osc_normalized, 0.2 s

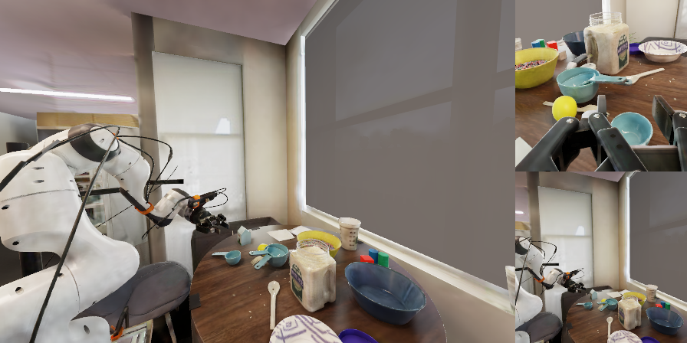R 373 207 121, 48 -86 -15, -88 -47 -8, 49. Camera 215 -456 400, 44 90 -6, 90 -44 -2

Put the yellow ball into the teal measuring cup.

[0.164, -0.075, -0.005, 0.193, 0.100, -0.021, -0.69]
